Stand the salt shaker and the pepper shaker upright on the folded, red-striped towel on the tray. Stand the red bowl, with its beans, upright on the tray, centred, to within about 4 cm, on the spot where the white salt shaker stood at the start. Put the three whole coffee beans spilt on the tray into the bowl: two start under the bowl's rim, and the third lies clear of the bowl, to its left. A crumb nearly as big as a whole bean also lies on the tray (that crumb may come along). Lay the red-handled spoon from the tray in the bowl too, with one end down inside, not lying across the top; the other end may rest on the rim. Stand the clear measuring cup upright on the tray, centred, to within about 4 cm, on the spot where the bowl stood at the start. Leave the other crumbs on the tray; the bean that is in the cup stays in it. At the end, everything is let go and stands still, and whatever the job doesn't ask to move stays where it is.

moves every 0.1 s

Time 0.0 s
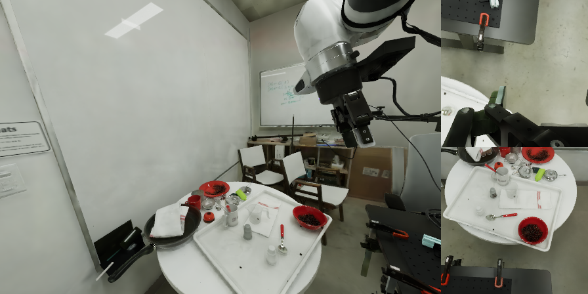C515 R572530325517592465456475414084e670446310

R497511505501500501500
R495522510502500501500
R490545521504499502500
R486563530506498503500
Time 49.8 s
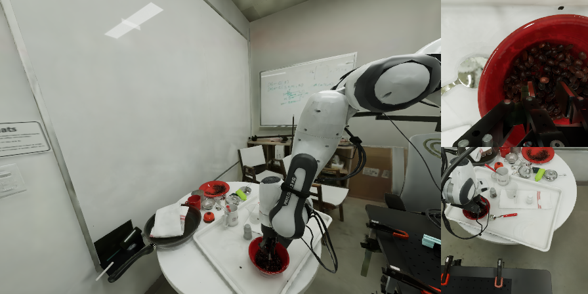C515 R542657375500600500424500436026e590496343

R502500497
R501500497
hold
hold
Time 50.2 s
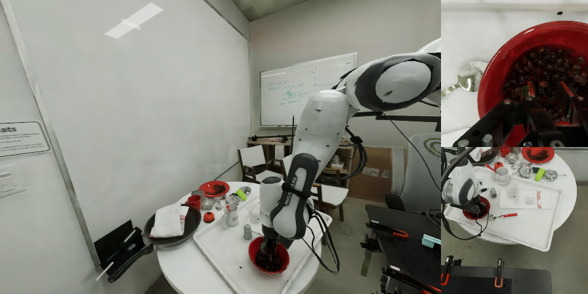C515 R542657374501600499424500435026e590495343

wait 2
R498484511501497500500
R497469520501493500500
R496460540502485499500
R497457557503479498500
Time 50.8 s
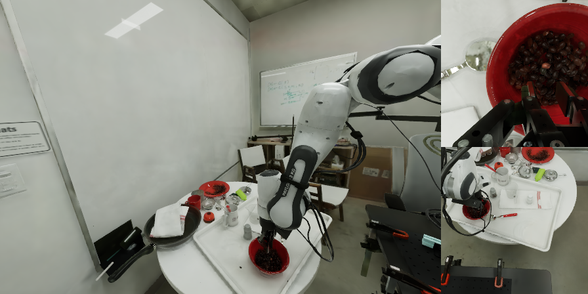C515 R540651378499600500427500431026e592492344

R497464571504474497500
R495473579504471496500
R492482582504469496500
R489487582505468496500
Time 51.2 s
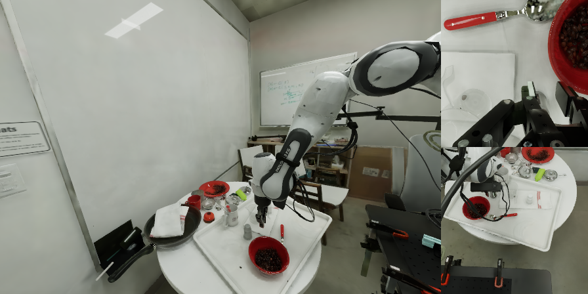C515 R540638403501600503452503412026e598488352

R488492574505471497505
R486497567504474497505
R487504549503480497500
R486509535503485497500
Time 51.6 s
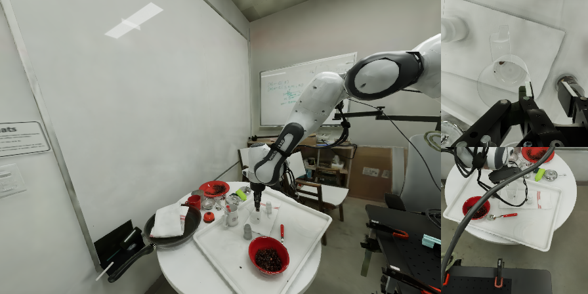C515 R539633420501600506473506404031e601490358

R488512521502490498500
R489513511502494498500
R490513506502496498500
R492511505502497498500
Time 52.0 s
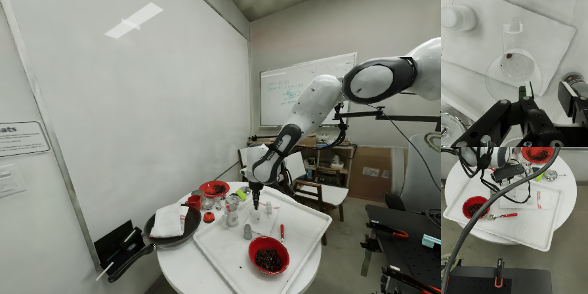C515 R538633424501600507479507403031e601492360

R493510505502498498500
R494510505
R494509505
R495507503
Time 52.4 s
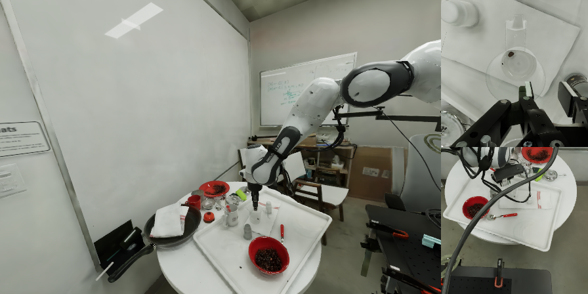C515 R537635425502600508482508402031e600494360

R497504502
R498501501
hold
R501497501
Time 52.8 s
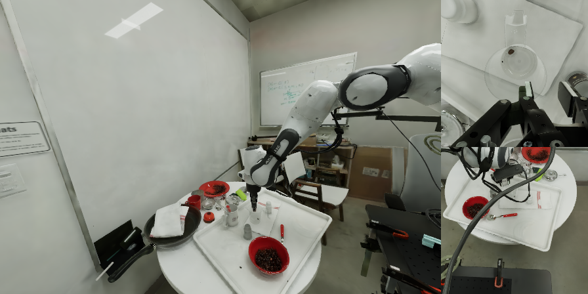C515 R535636425502600508481509402031e599496361

R502498501
R503498500
R503498499
R502498499
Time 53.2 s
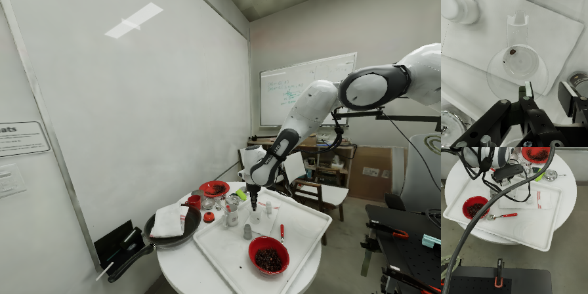C515 R536636426502600509481509402031e599496361

R502499498
R502499498
R502499498
R502505498
R503510497
R503522496
R502533497
R500536498
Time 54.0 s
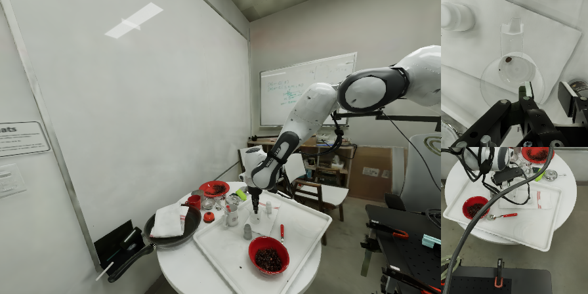C515 R538640424505600507481508402031e599498361

R496534501
R493526505501499503500
R490518507501499503500
R489511508501500504500
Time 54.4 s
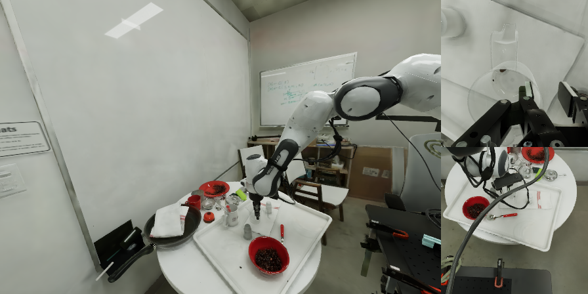C515 R539647423505600507481508402031e597502361

R490507507501500504500
R491506507501500504500
R491505506501500504500
R492506506501500504469
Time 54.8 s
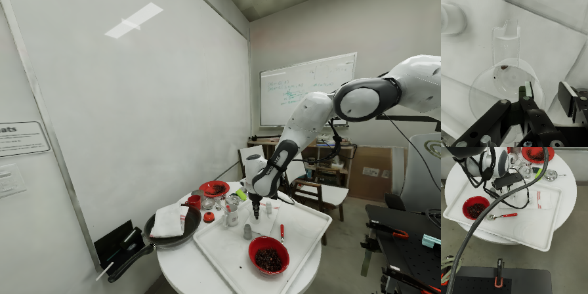C515 R538647424504600508481509402030e597503362

R494506504501500503469
R496505502500500502472
R497503501500500501480
R497500500499500501490
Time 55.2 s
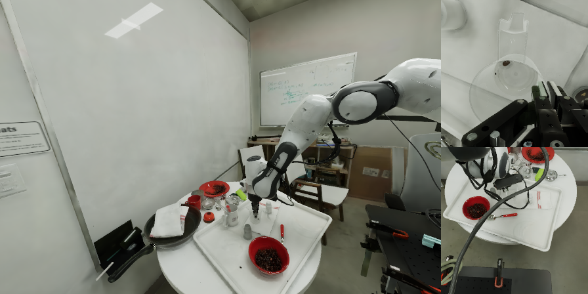C515 R537649425502600509481509402004e597504362

R498499499
hold
hold
hold
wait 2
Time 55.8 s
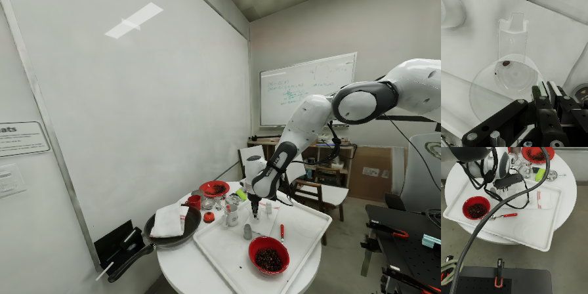C515 R537649425502600508480509402004e597505363

hold
hold
hold
hold
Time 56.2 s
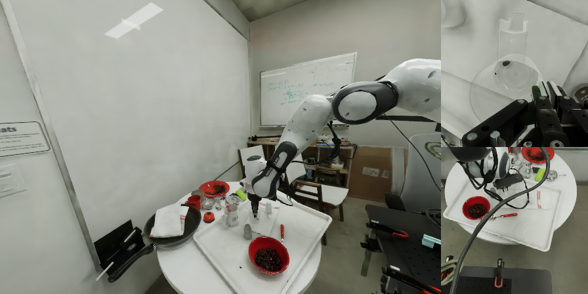C515 R536649425502600508481508402004e597504363

R501491499
R501482499
R511471498
R522462497
R548466492
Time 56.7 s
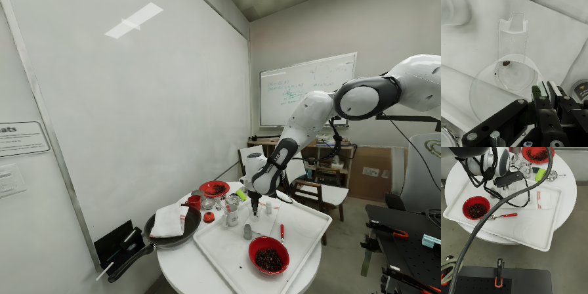C515 R538644425501600508481508402004e599501363

R570473489
R586481487
R593486485
R594488483
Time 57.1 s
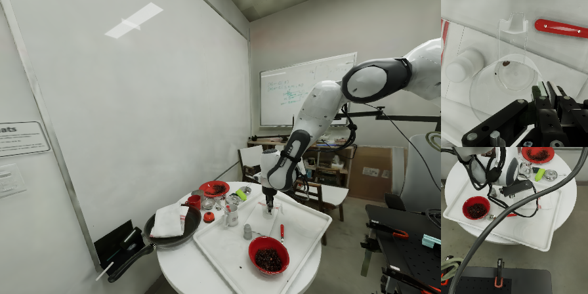C515 R559642425502600507480508402004e606490364

R592487481
R589486481
R588484482
R585485483
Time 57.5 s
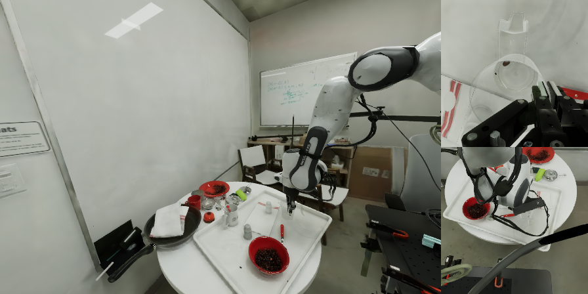C515 R582642422502600507480507402004e614484367

R583486483
R566496485
R548506487
R526513490
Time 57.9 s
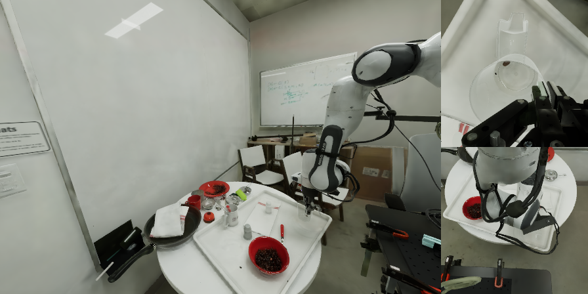C515 R604643419503600507479507402004e622480371

R510518493
R501518496
R498517498
R498512501
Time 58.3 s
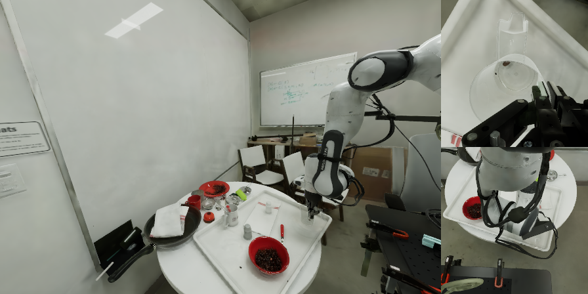C515 R607648417503600507480507402004e622484373

R498508503
R498504504
R498501503
R499500503502499501533
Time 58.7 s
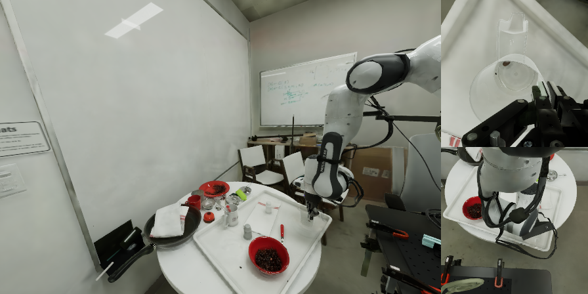C515 R607650417503600507480507402004e621485374

R499500502502499501533
R499500502502499501531
R500501501501500500522
R502500500501500500514
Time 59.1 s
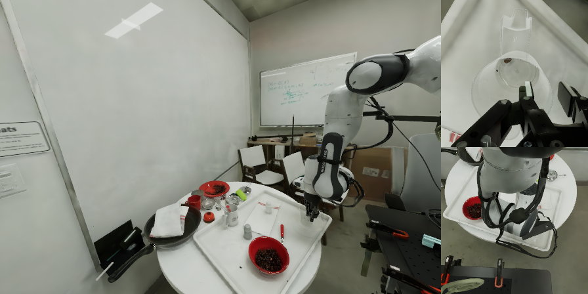C515 R606650418502600508482508402033e621486374

R502500500501501500506
R502500500
R502499499
R502499499
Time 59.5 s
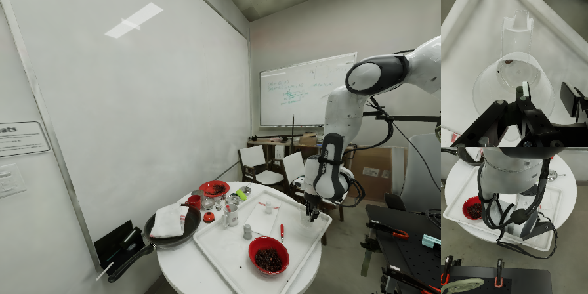C515 R606650418502600509481509402036e621486375

hold
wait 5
R499486500
R499474500
R494463499499494500500
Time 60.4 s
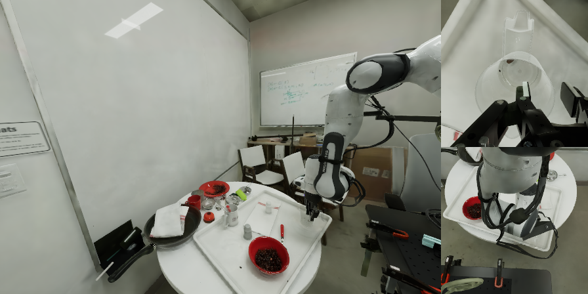C515 R606648419501600510481510402036e622484374

R490456497498488500500
R483465495496478499500
R478476493495471499500
R474489492494466499500
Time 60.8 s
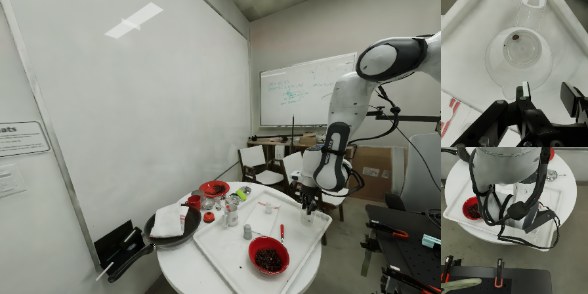C515 R600639418499600509502509400036e625478370

R473498494494464500500
R472505498494463500500
R471509502494463500500
R470515504495463500500
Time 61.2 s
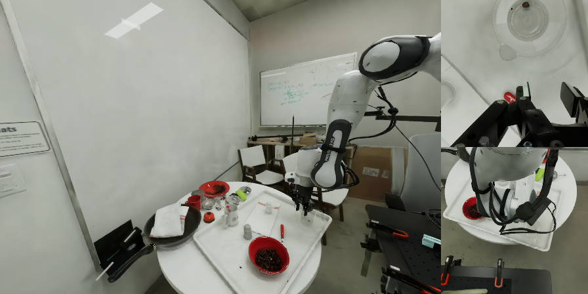C515 R591639415497600504538505408036e627478372

R468521504495463500500
R467524504495463500500
R466526504494463500500
R465526504494462500500
